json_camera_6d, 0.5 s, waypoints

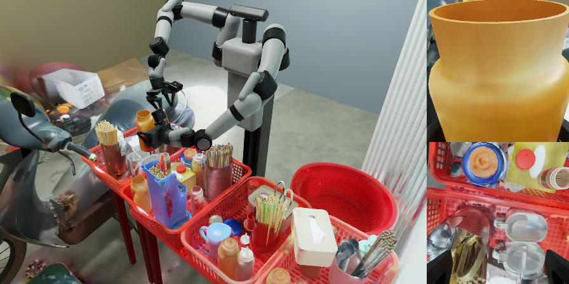R -199 -144 1333, 22 87 43, -52 48 -71, 70. L -266 -45 1246, -84 -24 49, 54 -48 69, 64. Camera 983, 0 -83 -56
{"right": {"position": [-0.199, -0.144, 1.333], "rotation": [0.825, 0.068, -0.561, -0.520, 0.481, -0.706], "gripper": 0.070}, "left": {"position": [-0.266, -0.045, 1.246], "rotation": [-0.072, -0.845, -0.530, 0.542, -0.479, 0.691], "gripper": 0.064}}

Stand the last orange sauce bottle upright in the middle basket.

{"right": {"position": [-0.277, -0.178, 1.252], "rotation": [0.741, -0.161, -0.652, -0.521, 0.476, -0.708], "gripper": 0.070}, "left": {"position": [-0.266, -0.045, 1.246], "rotation": [-0.073, -0.844, -0.531, 0.542, -0.481, 0.690], "gripper": 0.024}}
